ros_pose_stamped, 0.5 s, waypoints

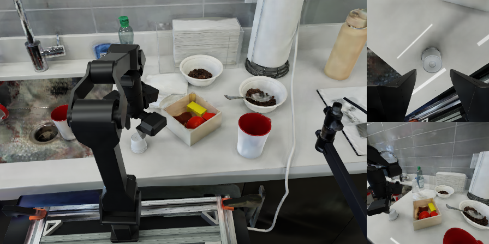R 251 -15 77, 0 1 -100, -64 -77 -1, 53. Camera -347 -120 719, 70 -3 -71, -4 -100 0
pose: {position: {x: 0.2506, y: -0.0148, z: 0.0773}, orientation: {x: -0.941, y: 0.338, z: 0.004, w: 0.005}}
gripper: {position: 0.0530}

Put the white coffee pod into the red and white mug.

pose: {position: {x: 0.2544, y: -0.0174, z: 0.0512}, orientation: {x: -0.940, y: 0.340, z: 0.005, w: 0.005}}
gripper: {position: 0.0531}
